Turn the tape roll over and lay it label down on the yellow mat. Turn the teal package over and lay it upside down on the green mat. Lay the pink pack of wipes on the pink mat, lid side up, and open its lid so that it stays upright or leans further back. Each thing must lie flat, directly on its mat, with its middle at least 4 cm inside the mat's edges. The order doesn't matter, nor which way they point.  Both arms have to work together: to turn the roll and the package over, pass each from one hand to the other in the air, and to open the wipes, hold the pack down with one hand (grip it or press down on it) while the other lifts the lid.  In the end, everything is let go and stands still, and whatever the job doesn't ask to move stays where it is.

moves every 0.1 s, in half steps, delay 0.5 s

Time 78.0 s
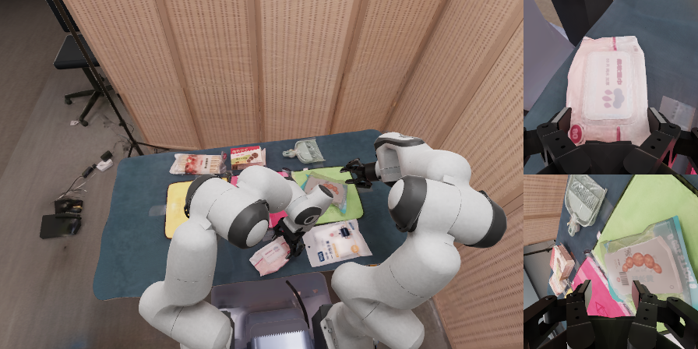C556 R586761423436570533550570449047e595639319 L517793354453582467442500582085e481653327

hold
hold
hold
hold
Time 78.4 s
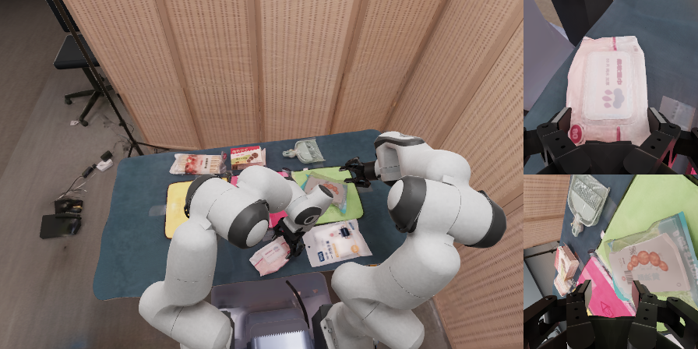C556 R585759424435568533547570447047e595639319 L517793354453582467442500582085e481653327

hold
hold
L500498500500500500460
L500500500500502500460
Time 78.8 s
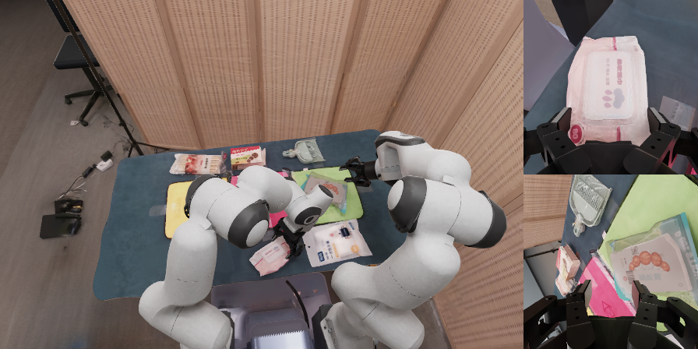C556 R585759424435568533547571447047e595639319 L517793354453582466442500582085e481653327

L500500500500502500460
L498502498500502502460
L498504500500500502460
L498502500500500502460
hold
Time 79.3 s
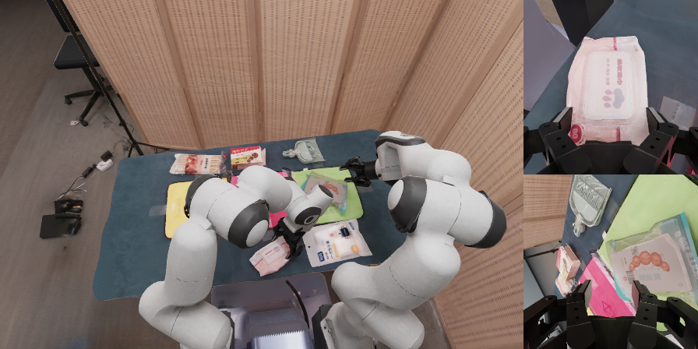C556 R585759424435568533547571447047e595639319 L517792354454582466442501581072e481653327

hold
hold
hold
hold
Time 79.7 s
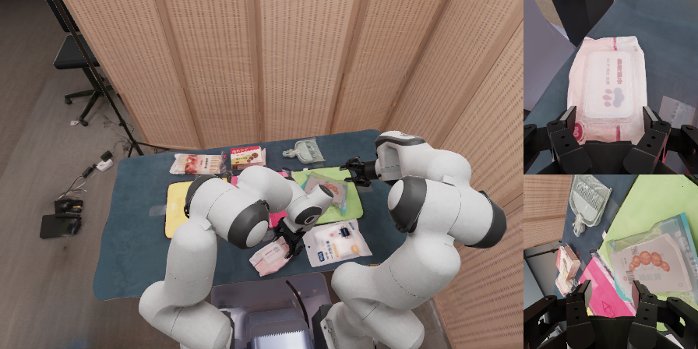C556 R585759424435568533547571447047e595639319 L517792354453582466442501582071e481653327

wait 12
R500502498500498500521 L502474502
R500502498500498500521 L502444502
R500502498500498500519 L497430510502488500490
R500500498500498500507 L492418517502476498490
L485430524503462496490
L478446529501450496490
L472464531499444496490
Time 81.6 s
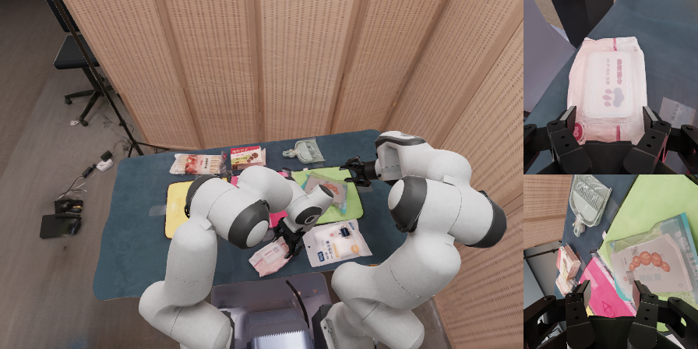C556 R585759425434568533547571447061e595639319 L517792354452581466442500582071e480652327

L472476531499442496490
L476480529499442496490
L482482528499442496490
L488482529499444496490
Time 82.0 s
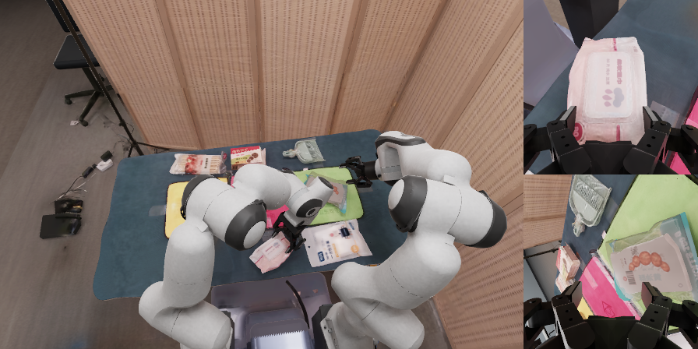C556 R585759424434568533547571447068e596639319 L517786357455581463434498575071e479651326

L490484531499444494490
L492486533499442494490
L491488535499442494490
L491490539501442494490
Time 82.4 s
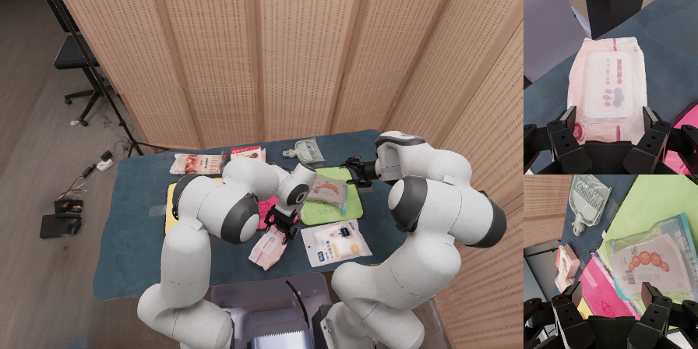C556 R585759424434568533547571448068e596639319 L512784363467581452416497554071e474650328

L490492541501442494490
L492494541501442492490
L494494544503440492490
L494494544503440494490
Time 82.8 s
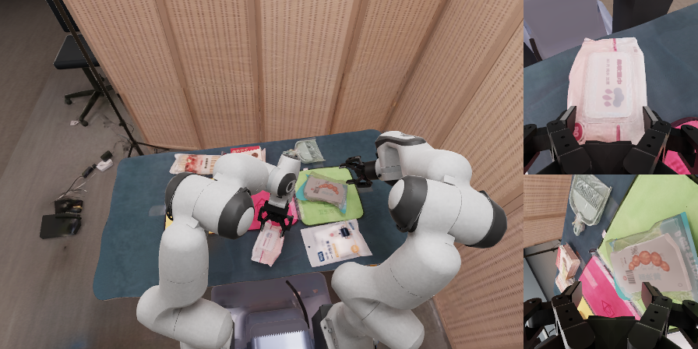C556 R585759424434568533547571448068e596639319 L508783368480581445405497530071e470650329

L492494545503440494490
L498492532503458494490
L498492530503460494490
L501492526503462494490
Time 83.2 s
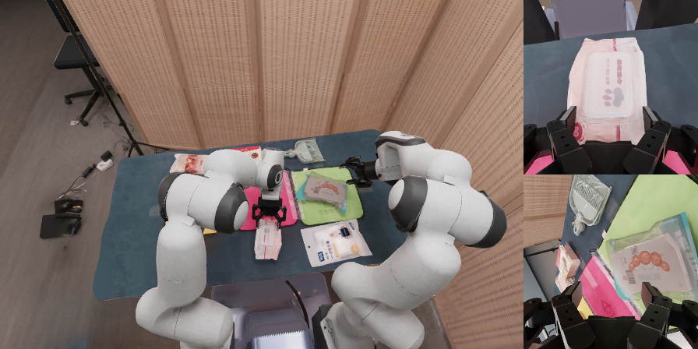C556 R585759424434568533547571448068e596639319 L505783373496581442400497503071e466651331

L503492527505462495490
L501492520505472493490
L500492518505474493490
L498490516503474494490
